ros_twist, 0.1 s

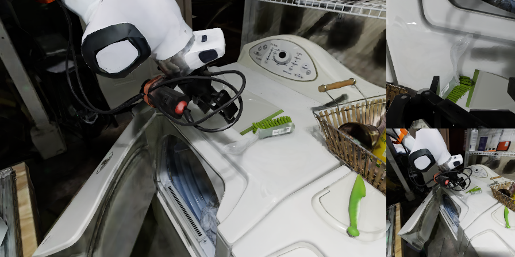R 595 -184 125, 47 -10 -88, -5 99 -14, 83. Camera 285 -541 450, 44 67 -61, 82 -57 -3

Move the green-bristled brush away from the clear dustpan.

twist: {linear: {x: 0.042, y: -0.023, z: -0.027}, angular: {x: 0.01, y: -0.07, z: 0.08}}
gripper: {position: 0.083}
